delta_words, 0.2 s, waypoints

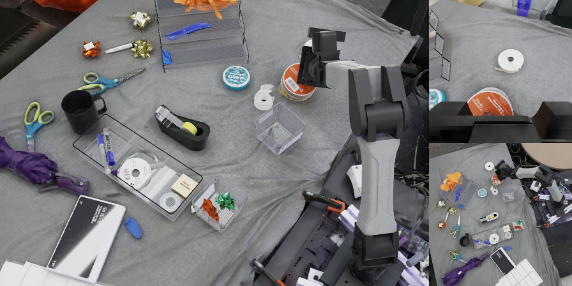R 266 1096 895, 1 71 71, 99 9 -10, 42. Camera 1151, 0 85 53, 100 0 0

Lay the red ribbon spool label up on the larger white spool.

R right 5 up 14 away 3 tipaway 3 tipright 3 close 5
